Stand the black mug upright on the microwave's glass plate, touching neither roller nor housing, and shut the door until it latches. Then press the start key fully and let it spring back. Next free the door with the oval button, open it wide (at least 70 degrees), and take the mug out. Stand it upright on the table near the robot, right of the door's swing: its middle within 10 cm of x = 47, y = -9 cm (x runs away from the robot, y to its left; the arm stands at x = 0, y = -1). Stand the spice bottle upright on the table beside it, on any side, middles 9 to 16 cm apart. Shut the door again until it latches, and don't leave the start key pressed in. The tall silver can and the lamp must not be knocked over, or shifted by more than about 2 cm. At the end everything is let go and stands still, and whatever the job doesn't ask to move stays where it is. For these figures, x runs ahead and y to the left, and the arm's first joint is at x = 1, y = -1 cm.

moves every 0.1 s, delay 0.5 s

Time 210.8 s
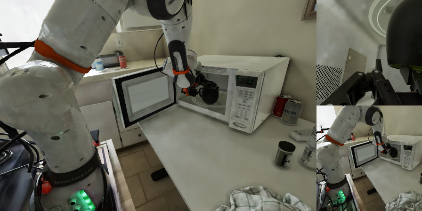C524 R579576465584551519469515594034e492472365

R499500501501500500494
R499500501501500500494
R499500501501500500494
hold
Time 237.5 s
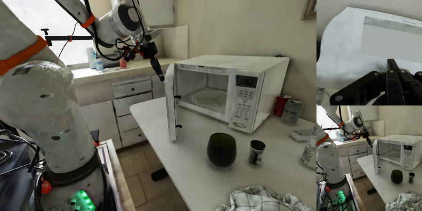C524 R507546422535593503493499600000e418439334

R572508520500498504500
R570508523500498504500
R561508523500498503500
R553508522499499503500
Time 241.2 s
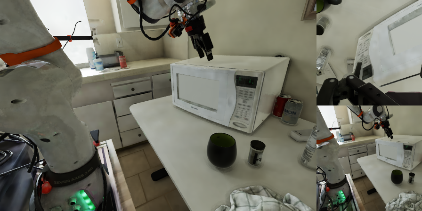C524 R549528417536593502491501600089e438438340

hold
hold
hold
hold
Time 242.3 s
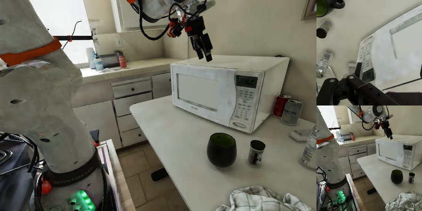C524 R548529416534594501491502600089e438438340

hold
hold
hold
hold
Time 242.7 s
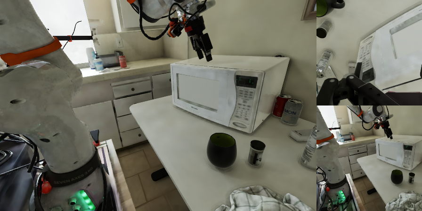C524 R548529416534594501491502600089e438438340

hold
hold
hold
hold
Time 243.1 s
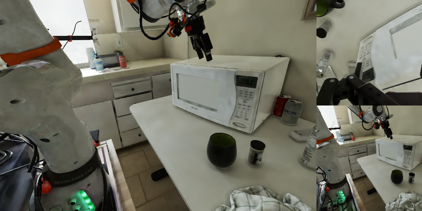C524 R548529416534594501491502600089e438438340

done
